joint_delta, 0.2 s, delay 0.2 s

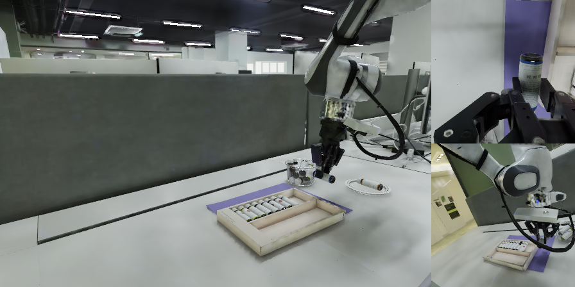R joints -16 34 -5 -113 26 140 -39, 563 -180 83, 2 22 -97, 6 97 23, 23. Camera 150 499 354, 80 -55 -22, -57 -82 -2

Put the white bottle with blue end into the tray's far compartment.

R503543569522583497511477
